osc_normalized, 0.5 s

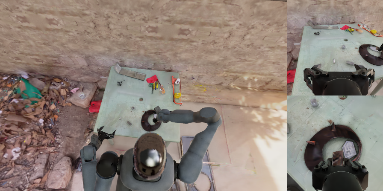R 459 -56 54, 20 17 -97, 63 -78 -1, 33. L 303 321 182, 79 -24 -56, -27 -96 3, 103. Camera -87 25 1430, 51 4 -86, 10 -99 2

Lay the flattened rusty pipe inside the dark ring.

[0.024, 0.048, -0.056, -0.009, 0.005, 0.114, 1.00, 0.000, 0.000, 0.000, 0.000, 0.000, 0.000, -1.00]
